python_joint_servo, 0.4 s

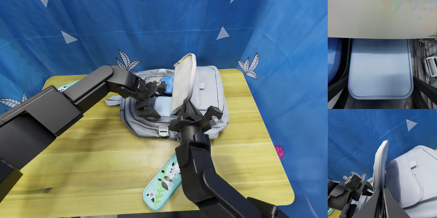R joints 5 8 52 -116 -29 -53 -9, 459 -43 180, 100 3 -5, 0 -88 -48, 5. L joints 39 -25 -54 72 33 -60 -36, 520 48 57, -5 -64 -77, -100 9 0, 92. Torso joints 58. Base. Camera 217 24 558, 50 1 -87, 1 -100 -1
right.servo_j([0.084, 0.144, 0.906, -2.017, -0.497, -0.934, -0.158])
right.gripper.move(0.005)
left.servo_j([0.689, -0.444, -0.937, 1.253, 0.581, -1.054, -0.637])
left.gripper.move(0.092)
torso.move(0.058)
base.move(0.000, 0.000, 0.000)

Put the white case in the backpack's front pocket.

right.gripper.move(0.000)
left.servo_j([0.689, -0.432, -0.937, 1.245, 0.581, -1.054, -0.635])
left.gripper.move(0.051)
base.move(0.000, 0.000, 0.001)
